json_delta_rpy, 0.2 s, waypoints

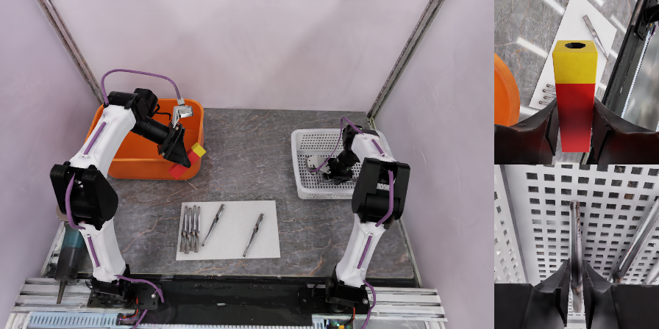R 397 -363 29, -1 23 -97, 99 11 2, 13. L 345 138 216, -8 -80 -60, -73 -37 58, 32. Camera -119 -44 913, 55 0 -84, 2 -100 1

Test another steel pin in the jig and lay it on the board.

{"right": {"position": {"x": 4.8, "y": 36.1, "z": 92.8}, "rotation": {"roll": 0.0, "pitch": -10.8, "yaw": -0.6}, "grip": 0.00}, "left": {"position": {"x": 0.0, "y": -0.1, "z": 0.2}, "rotation": {"roll": 0.0, "pitch": -0.1, "yaw": 0.0}, "grip": 0.00}}
